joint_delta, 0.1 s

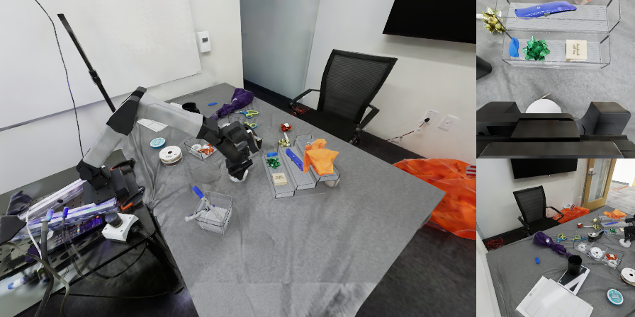R joints -30 140 109 -29 -2 -2, 475 -273 32, 45 -23 -86, -46 -89 -1, 47. Camera 192 -728 610, 39 62 -67, 81 -58 -6

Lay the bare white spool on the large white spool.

R500500495499499500499
